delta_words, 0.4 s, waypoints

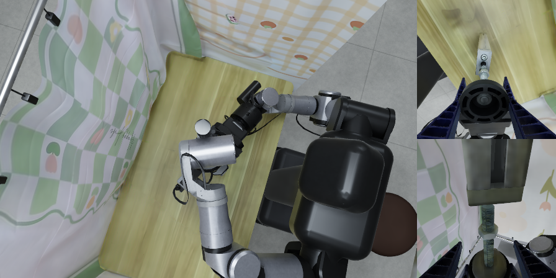R 4 1039 79, -66 -18 -73, 74 1 -67, 65. L 3 990 76, -1 100 0, -73 -1 68, 59. Camera 1423, 0 99 13, 100 0 0

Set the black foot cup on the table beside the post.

R right 0 tipaway 0 close 40 L tipaway 0 close 41
